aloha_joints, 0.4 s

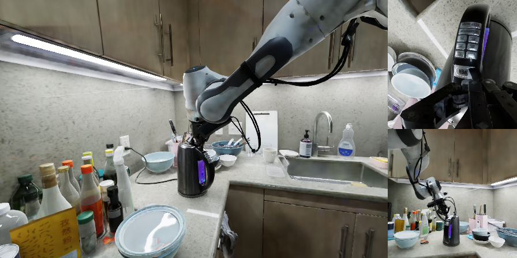R joints 9 14 0 -107 -32 136 30, 691 47 239, 34 -32 -88, 4 94 -33, 0. Camera 169 468 426, 80 -59 -15, -60 -80 -4
[0.159, 0.248, 0.003, -1.866, -0.553, 2.365, 0.516, 0.00]

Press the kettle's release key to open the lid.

[0.166, 0.249, -0.007, -1.875, -0.564, 2.376, 0.550, 0.00]
